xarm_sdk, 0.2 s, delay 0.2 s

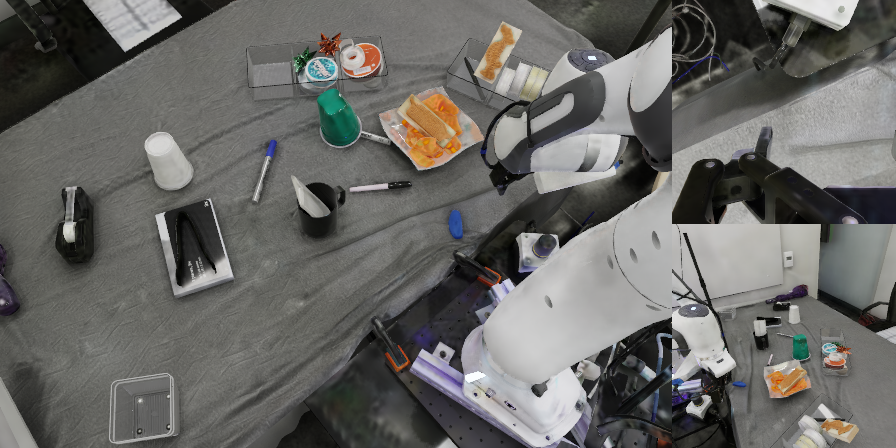R 209 -270 107, -2 3 -100, 44 90 2, 84. Camera 14 371 1055, 35 -29 -89, -65 -76 -1
arm.set_servo_cartesian([209.2, -269.7, 107.3, 179.0, -1.6, 154.2])
arm.set_gripper_position(847)

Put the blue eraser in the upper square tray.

arm.set_servo_cartesian([234.2, -212.2, 103.7, 179.9, 0.0, 141.2])
arm.set_gripper_position(850)
